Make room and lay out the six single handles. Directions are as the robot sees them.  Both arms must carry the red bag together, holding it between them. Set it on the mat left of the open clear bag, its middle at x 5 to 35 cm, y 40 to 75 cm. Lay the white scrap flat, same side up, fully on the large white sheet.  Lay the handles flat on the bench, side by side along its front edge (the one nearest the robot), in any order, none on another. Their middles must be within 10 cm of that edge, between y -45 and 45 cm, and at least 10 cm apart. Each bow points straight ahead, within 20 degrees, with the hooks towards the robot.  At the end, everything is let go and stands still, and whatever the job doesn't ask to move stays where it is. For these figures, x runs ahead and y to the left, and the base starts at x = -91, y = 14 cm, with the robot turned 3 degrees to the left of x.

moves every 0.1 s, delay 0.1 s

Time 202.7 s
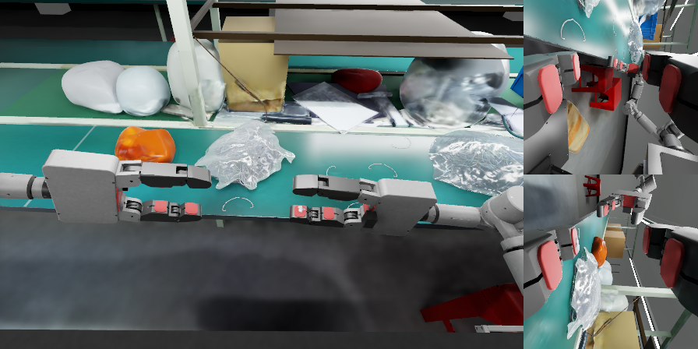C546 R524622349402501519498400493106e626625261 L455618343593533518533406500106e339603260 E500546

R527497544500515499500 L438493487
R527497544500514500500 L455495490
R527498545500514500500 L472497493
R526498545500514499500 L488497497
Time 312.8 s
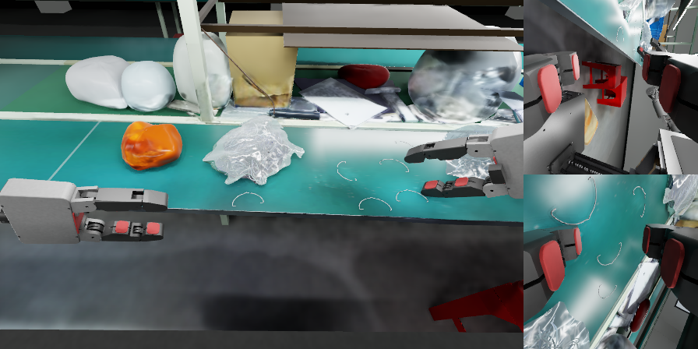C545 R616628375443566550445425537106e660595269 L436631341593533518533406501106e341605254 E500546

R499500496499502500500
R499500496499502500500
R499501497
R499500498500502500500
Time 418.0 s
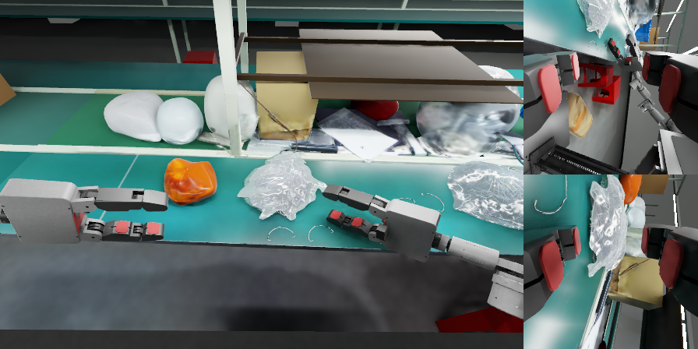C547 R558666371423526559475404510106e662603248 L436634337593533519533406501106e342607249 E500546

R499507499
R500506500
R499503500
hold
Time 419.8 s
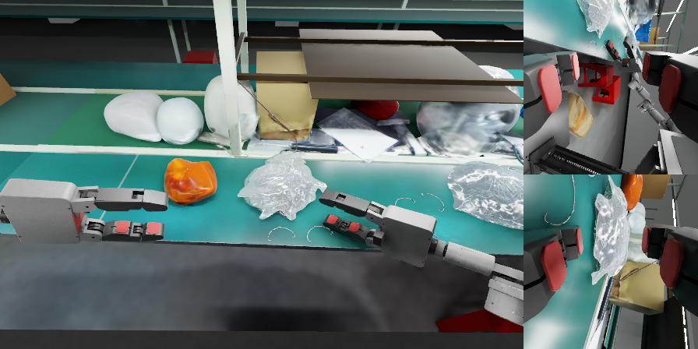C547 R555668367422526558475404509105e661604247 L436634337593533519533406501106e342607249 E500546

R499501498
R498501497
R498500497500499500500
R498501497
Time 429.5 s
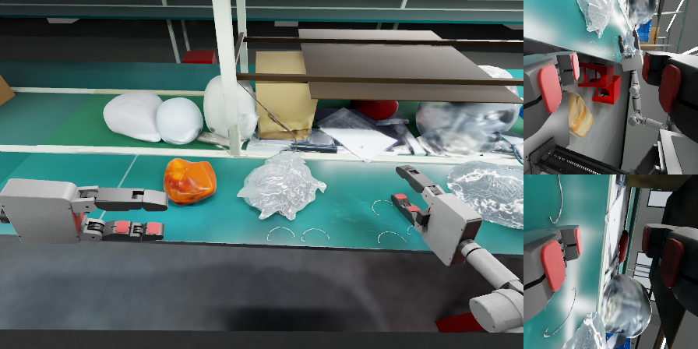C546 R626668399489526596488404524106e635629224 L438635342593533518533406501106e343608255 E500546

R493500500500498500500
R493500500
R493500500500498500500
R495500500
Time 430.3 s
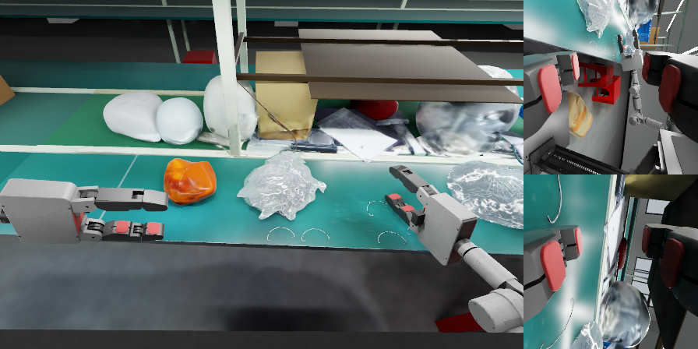C546 R620668399484526595487404524105e637628225 L438635342593533518533406501106e343608255 E500546

R496500499
R498500499
R497500500500499501500
R497500500e507497502
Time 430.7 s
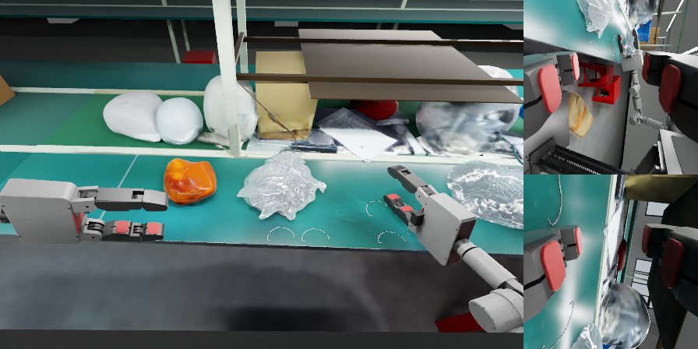C546 R619668399483525595487404523105e638628225 L438635342593533518533406501106e343608255 E500546

R497500499500499500500
R497500499
R496500499500498500500
R496500499
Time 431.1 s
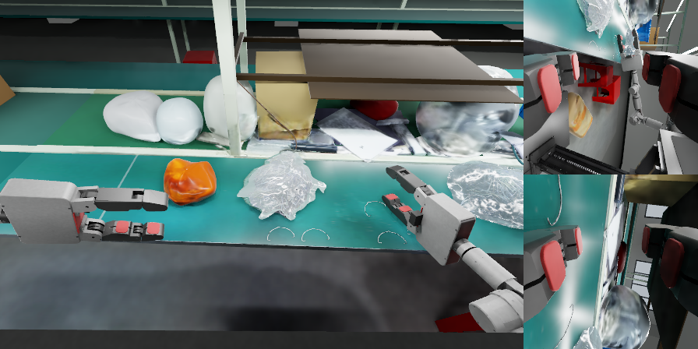C546 R617668398481525595487404523106e639627225 L438635342593533518533406501106e343608255 E500546

R497500500
hold
R498500499500499500500
R497500499
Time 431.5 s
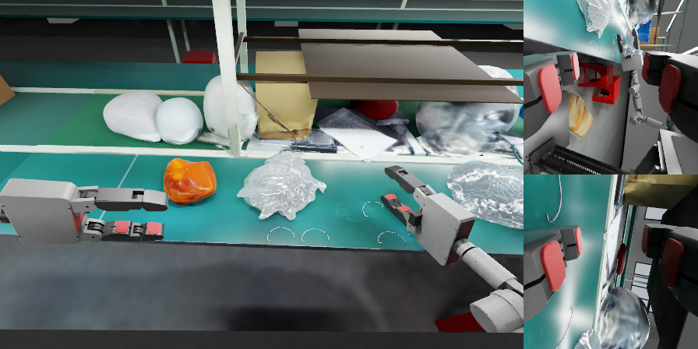C546 R616668398480525595487404523106e640626225 L438635342593533518533406501106e343608255 E500546

R497500500
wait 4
R499500499
R498500499500501500500
R495500497500503500500
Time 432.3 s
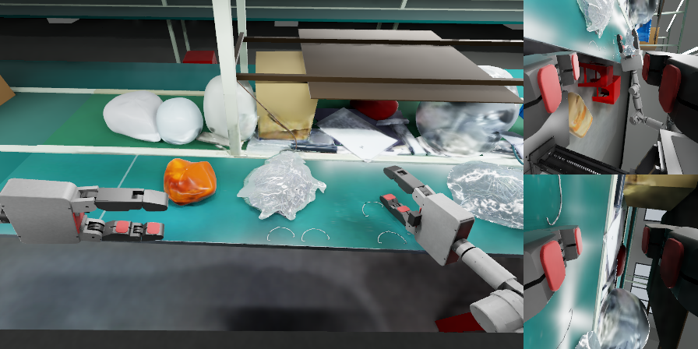C546 R616668398480525595487404523106e638627225 L438635342593533518533406501106e343608255 E500546

R492500496500503500500
R490501495500504500500
R489501494500505500500
R487501494499504500500
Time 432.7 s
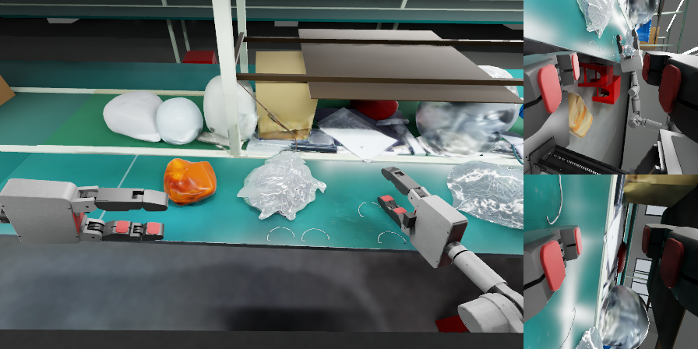C546 R612668396486525596488404524105e629631222 L438635342593533518533406501106e343608255 E500546

R487500495
R487501495
R488501495
R492500497
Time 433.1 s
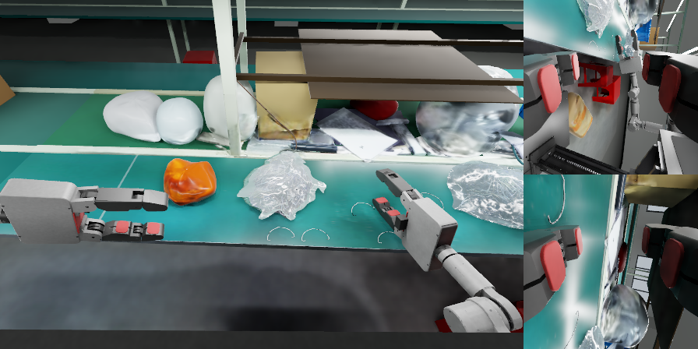C546 R607668394487526596488404524106e620633219 L438635342593533518533406501106e343608255 E500546

R493500498
R492500497
R492500497
R493500498
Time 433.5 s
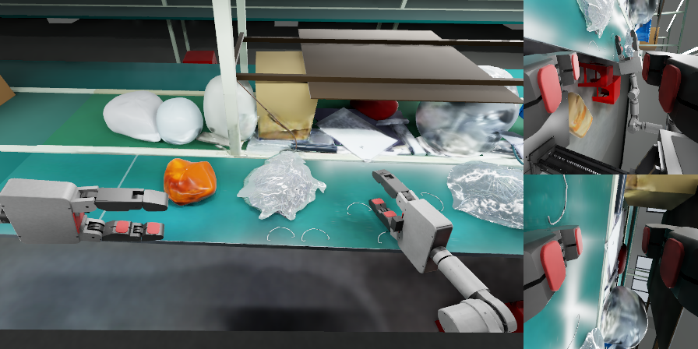C546 R604668393487526596488404525106e616634218 L438635342593533518533406501106e343608255 E500546

R492500498
R492500498
R495500498
R496500498
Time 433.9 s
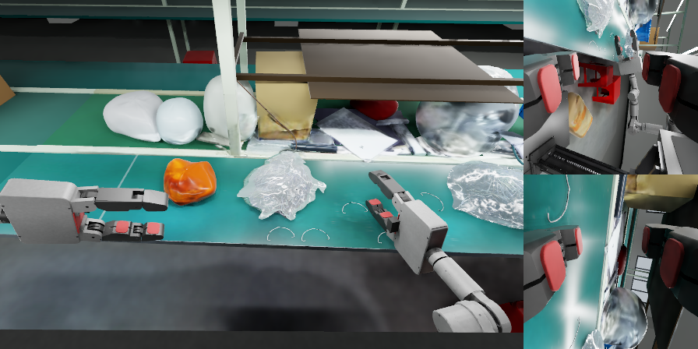C546 R601668392487526596488404525106e613634217 L438635342593533518533406501106e343608255 E500546

R495500499
R495500499
R495500498
R496500498500499500500
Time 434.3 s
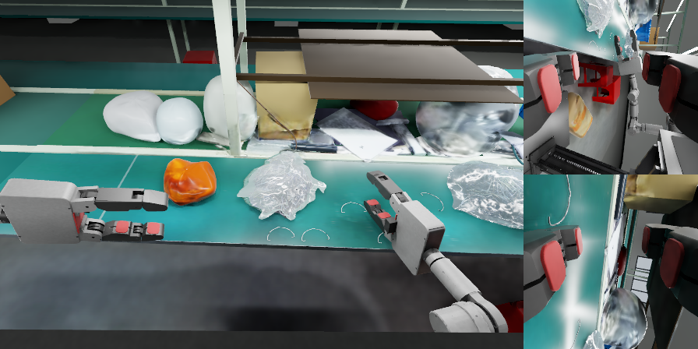C546 R599668392487526596488404525106e612634217 L438635342593533518533406501106e343608255 E500546

R497500499
R498500499
R497500499
R497500499
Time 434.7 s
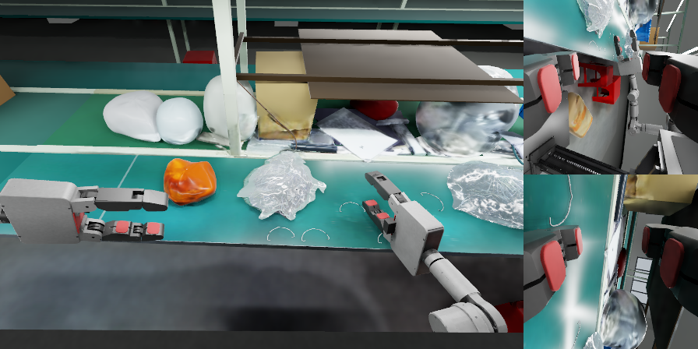C546 R598668392486526596487404524106e611634217 L438635342593533518533406501106e343608255 E500546

R497500499
R497500499
R496500499
R496501499
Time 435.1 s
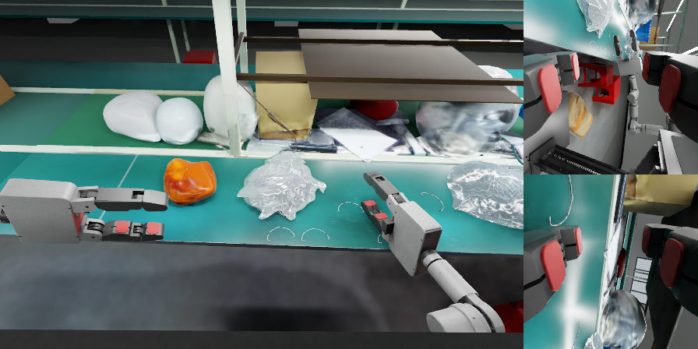C546 R596668391486526596488404524106e610634216 L438635342593533518533406501106e343608255 E500546

R497500499
R497500499
R497500499
R498500499
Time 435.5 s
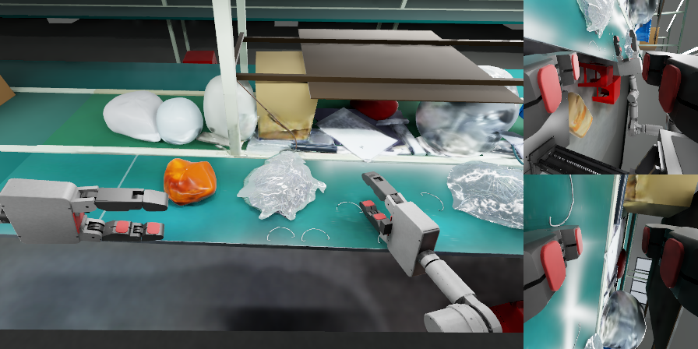C546 R595668391486526596487404524106e609634216 L438635342593533518533406501106e343608255 E500546

hold
hold
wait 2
R502494500 L500498497
R505488500 L500496493
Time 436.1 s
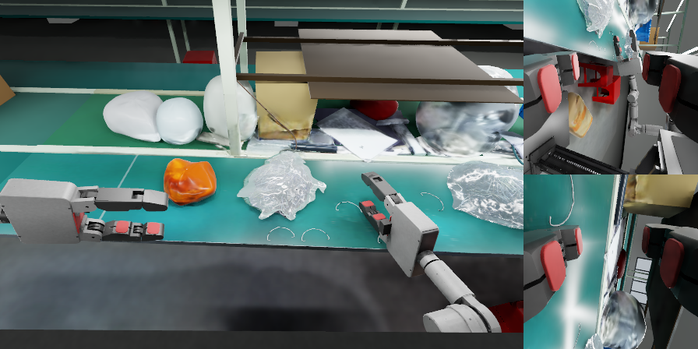C546 R595668391486527595488404525106e612633215 L438634342593533518533406501106e343608254 E500546

R506479489500496500500 L500494488
R505471478500491500500 L500492485
R499483470500484500500 L500492484
R492497467500478499500 L500492484
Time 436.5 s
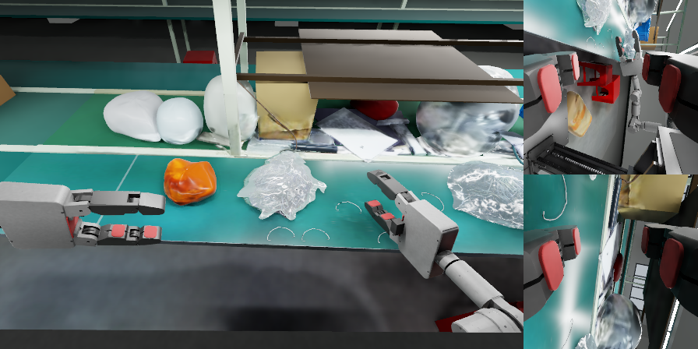C547 R593658379473525593485404522106e631624210 L436631331593533519533406501106e341607244 E500546

R489500466500476499500 L500492484
R490501466500476499500 L500491484
R489500465500476500500 L500492484
R490500465500476500500 L500492484
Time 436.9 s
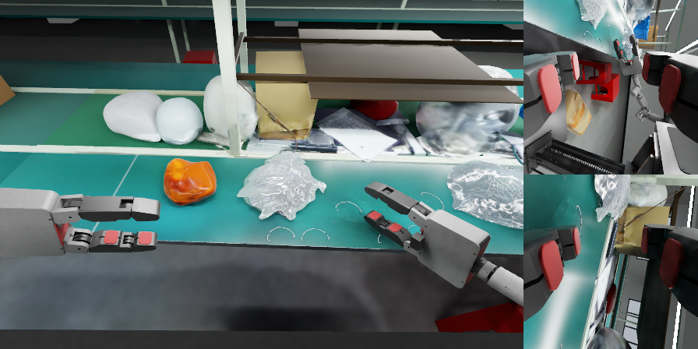C547 R588660364443526578478404516106e664601218 L436627325593533519533406501106e340607238 E500546

R489498466501476499500 L500492484
R489498466501476499500 L500492484
R486498465501475500500 L500491484
R486499465501475500500 L500491483
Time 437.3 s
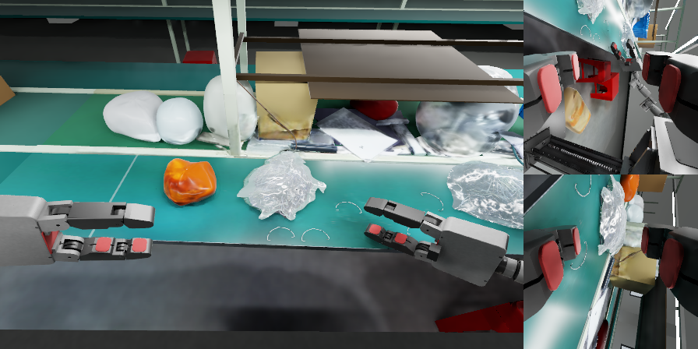C546 R585661354420526554474404508106e673591238 L438624323593533519533406501106e341608239 E500546

R489499475500482500500 L500494488
R492498485500489500500 L500497493
R496498494500495500500 L500498497
R498499498
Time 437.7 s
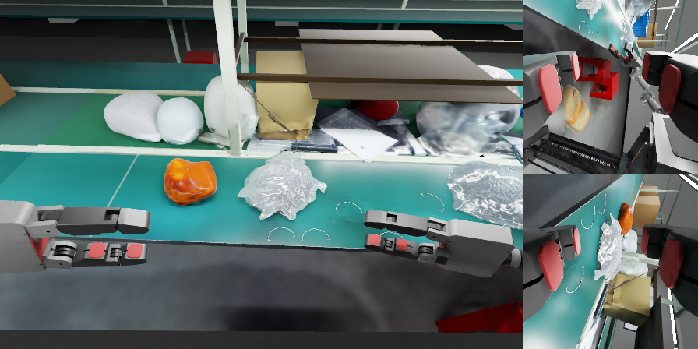C547 R579660343411526538473404502106e670592243 L436622315593533519533406501106e340608230 E500546

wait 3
B505500499
B510500499
B515500499
B518500500
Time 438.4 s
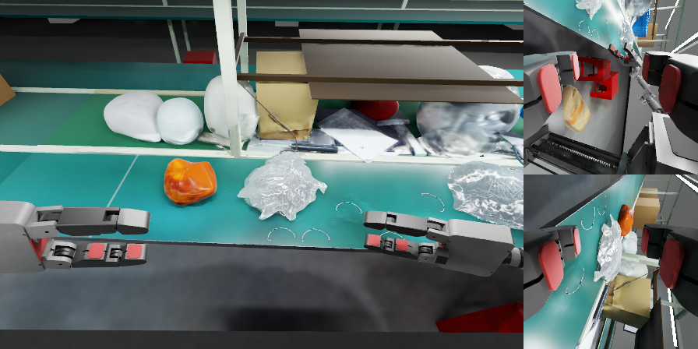C547 R579660343411526538472404502106e670592244 L436621315593533519533406501106e340607231 E500546

B520500500
B520500499
B520500500
B520500500
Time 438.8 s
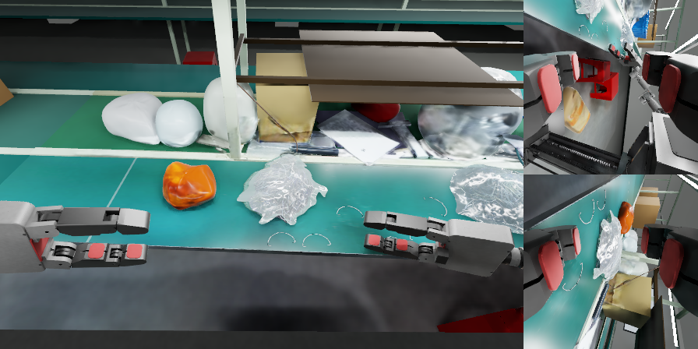C546 R575661351412526539472404502106e665593252 L432623324593533518533406501106e335609240 E500546

B520500500
B520500500
B520500500
B520500499
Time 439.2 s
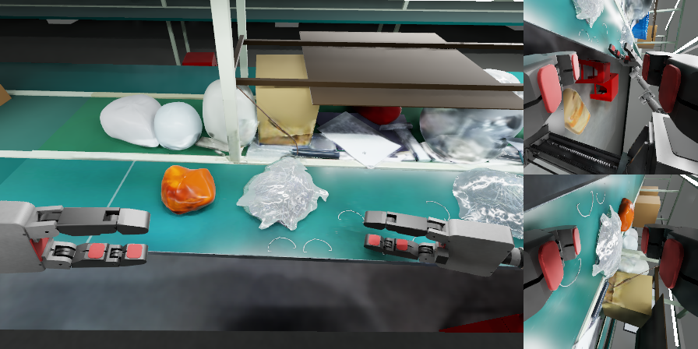C546 R578660345411526538472404502106e669592246 L435622317593533519533406501106e339608232 E500546

B520500500
B520500500
B520500500
B520500500
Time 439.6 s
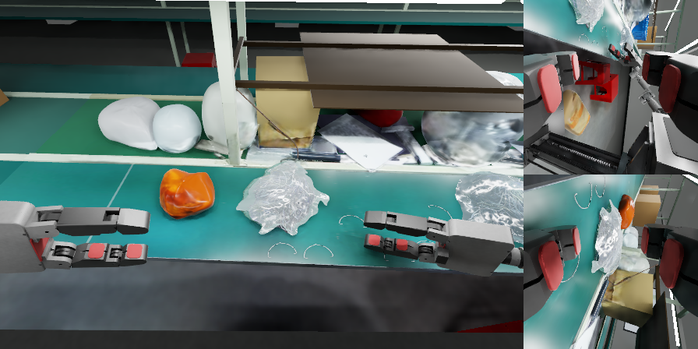C546 R580657345412526539472404502106e670590245 L436619318593533518533406501106e340605234 E500546

B520500500
B520500500
B520499500
B520499500
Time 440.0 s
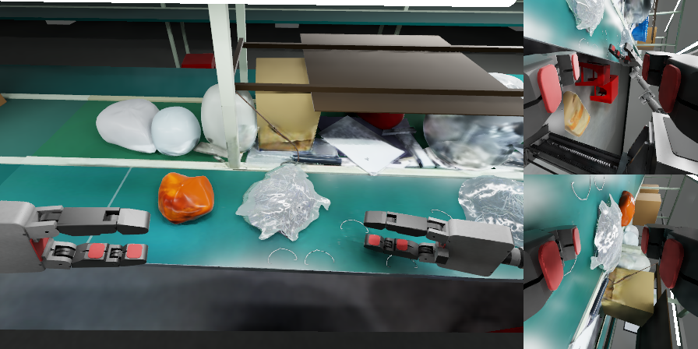C546 R580654344411526538472404502106e670586244 L437616315593533519533406501106e341602231 E500546

B520499500
B521499500
B521499500
B521499500
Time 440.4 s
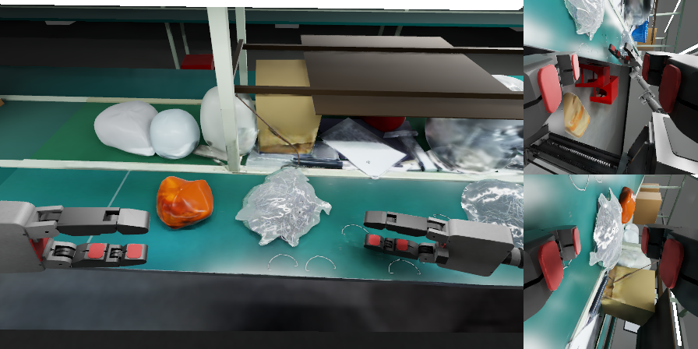C546 R579658345411526538472404502106e670590247 L436620316593533519533406501106e341606232 E500546

B520499500
B520499500
B520499500
B520499500
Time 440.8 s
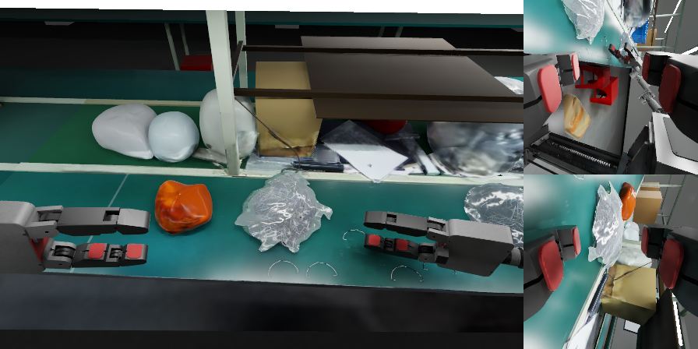C546 R579660346412526539472404503106e669592246 L436621319593533518533406501106e339607235 E500546

B520499500
B520499500
B520499500
B520499500
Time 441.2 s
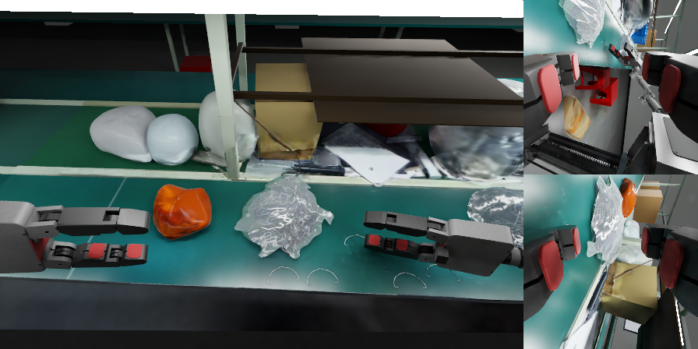C546 R579659347411526538472404502106e670591248 L436621318592533519533406501106e341607233 E500546

B520499500
B520499500
B520499500
B520499500
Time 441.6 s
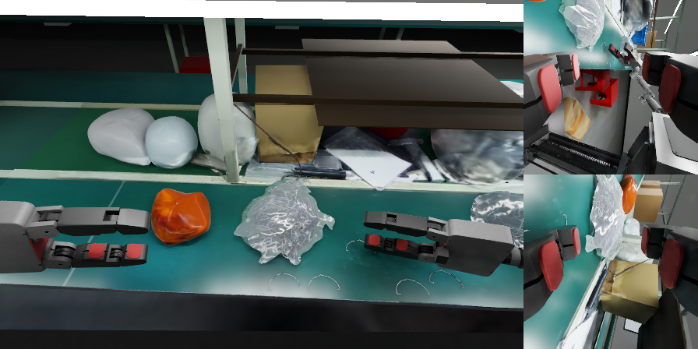C546 R579658346412526539472404503106e669591246 L435620319593533518533406500106e339606236 E500546

B520499500
B520499499
B520499500
B520499500
